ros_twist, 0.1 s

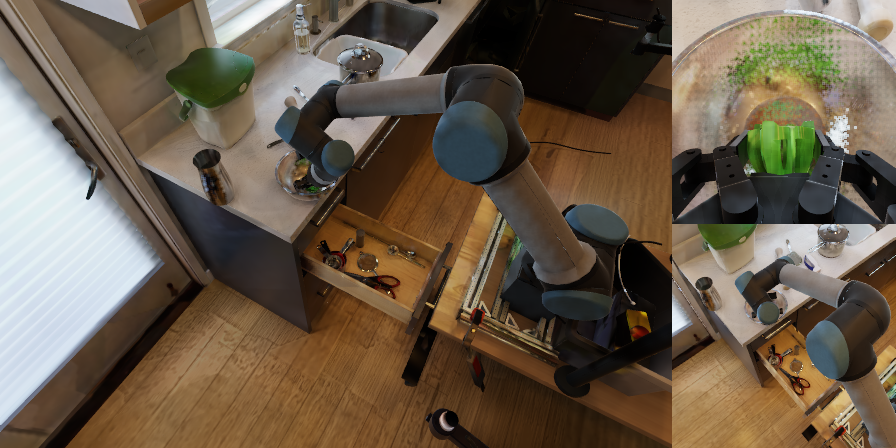R 698 89 45, 48 -28 -83, -50 -87 0, 54. Camera 266 684 853, 29 -50 -81, -86 -50 0

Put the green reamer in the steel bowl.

twist: {linear: {x: 0.000, y: 0.000, z: 0.000}, angular: {x: 0.00, y: 0.00, z: 0.00}}
gripper: {position: 0.070}
